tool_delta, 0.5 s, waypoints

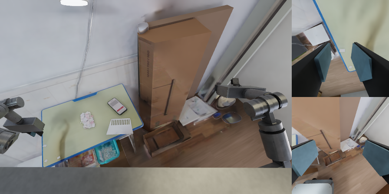R 401 525 467, 0 65 76, 100 2 -2, 82. L -661 799 344, 0 100 -2, 100 0 6, 34. Base. Camera 895, 0 79 62, 100 0 0

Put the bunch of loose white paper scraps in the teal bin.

R501500498 L503500524500500500499
